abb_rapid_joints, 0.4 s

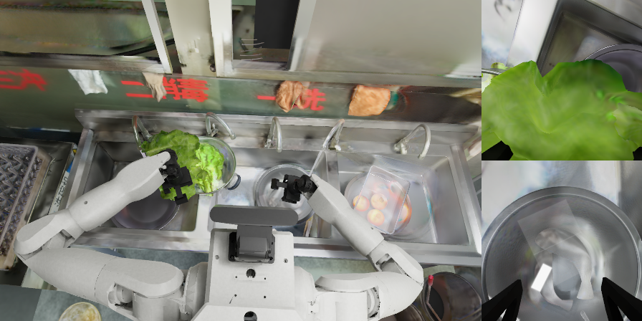R joints -14 -49 42 109 14 -39 56, 466 -160 -25, 19 34 -92, 98 -11 17, 72. L joints 40 72 -54 -126 -15 -18 89, 394 274 156, -6 -2 -100, -38 92 1, 63. Camera -27 22 1310, 43 1 -90, 4 -100 0
T_ROB_R: MoveAbsJ [-13.8,-49.0,41.8,109.5,14.5,-38.6,55.9], vmax, fine, tool0;
T_ROB_R: g_MoveTo 71.7;
T_ROB_L: MoveAbsJ [40.2,72.5,-53.9,-126.2,-15.4,-17.8,89.3], vmax, fine, tool0;
T_ROB_L: g_MoveTo 62.8;

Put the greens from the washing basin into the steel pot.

T_ROB_R: MoveAbsJ [-38.1,-40.1,63.8,89.1,35.2,-30.4,79.2], vmax, fine, tool0;
T_ROB_R: g_MoveTo 71.8;
T_ROB_L: MoveAbsJ [50.1,60.3,-62.3,-118.2,-13.6,-30.8,95.1], vmax, fine, tool0;
T_ROB_L: g_MoveTo 23.5;
